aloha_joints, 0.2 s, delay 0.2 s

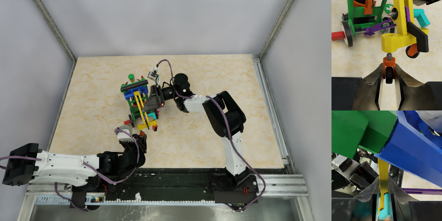R joints 35 120 70 58 -76 63, 278 81 195, -33 94 5, 50 22 -84, 12. L joints -82 59 21 2 -67 -54, 180 90 127, 95 -18 -24, -10 -94 34, 18. Camera -158 -46 946, 49 4 -87, 1 -100 -4
[-1.434, 1.036, 0.370, 0.033, -1.175, -0.943, 0.20, 0.603, 2.098, 1.222, 1.005, -1.322, 1.108, 0.14]

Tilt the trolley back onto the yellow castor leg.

[-1.419, 1.023, 0.376, 0.040, -1.168, -0.923, 0.04, 0.603, 2.098, 1.222, 1.005, -1.331, 1.106, 0.00]
